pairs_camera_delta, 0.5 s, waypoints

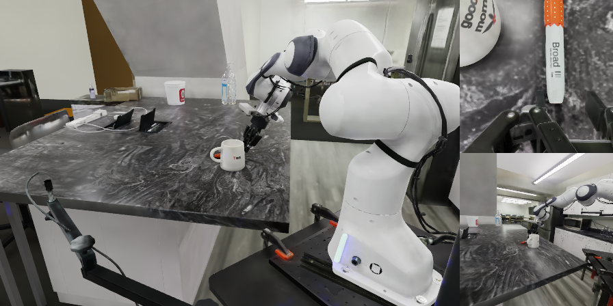R 65 -23 1371, -48 85 23, -25 -38 89, 45. Camera 524, 0 -93 -38

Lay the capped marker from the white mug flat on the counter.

position x=+22 y=-70 z=-31 rotation rx=-0.8 ry=+0.1 rz=-0.6 grip=-1
